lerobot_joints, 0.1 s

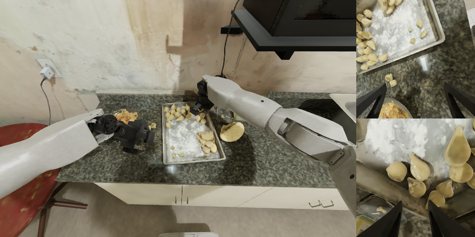R joints -64 -21 76 58 32 8 80, 740 -95 59, 10 -9 -99, 70 71 0, 40. L joints 50 72 -67 -120 3 20 52, 486 206 158, 24 -41 -88, -90 25 -36, 88. Torso joints -81. Base. Head 0 50. Camera 163 62 691, 64 0 -77, -1 -100 -1
{"right_j1.pos": -64.4, "right_j2.pos": -21.1, "right_j3.pos": 75.7, "right_j4.pos": 58.4, "right_j5.pos": 32.4, "right_j6.pos": 8.1, "right_j7.pos": 79.5, "right_grip.pos": 45, "left_j1.pos": 49.6, "left_j2.pos": 71.5, "left_j3.pos": -67.4, "left_j4.pos": -119.8, "left_j5.pos": 3.1, "left_j6.pos": 20.2, "left_j7.pos": 51.8, "left_grip.pos": 98, "t1.pos": -80.7, "forward.pos": 0.0, "left.pos": 0.0, "turn_left.pos": 0.0, "pan.pos": 0.0, "tilt.pos": 50.1}

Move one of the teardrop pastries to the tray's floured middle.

{"right_j1.pos": -64.1, "right_j2.pos": -20.9, "right_j3.pos": 75.7, "right_j4.pos": 58.0, "right_j5.pos": 32.5, "right_j6.pos": 8.1, "right_j7.pos": 79.2, "right_grip.pos": 44, "left_j1.pos": 49.6, "left_j2.pos": 71.5, "left_j3.pos": -67.4, "left_j4.pos": -119.8, "left_j5.pos": 3.1, "left_j6.pos": 20.2, "left_j7.pos": 51.8, "left_grip.pos": 100, "t1.pos": -80.7, "forward.pos": 0.0, "left.pos": 0.0, "turn_left.pos": 0.0, "pan.pos": 0.0, "tilt.pos": 50.3}
